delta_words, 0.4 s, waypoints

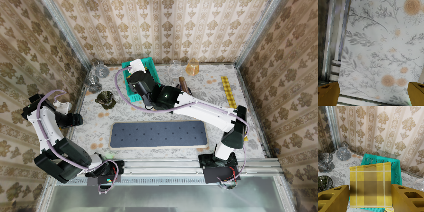R -109 492 443, -37 29 88, 90 -12 42, 44. L -464 695 296, -4 98 19, 97 -1 25, 70. Camera 852, -2 87 50, 100 3 0

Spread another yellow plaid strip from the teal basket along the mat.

R right 9 up 97 near 11 tipaway 5 ccw 7 tipleft 10 close 3 L right 0 tipaway 0 open 1
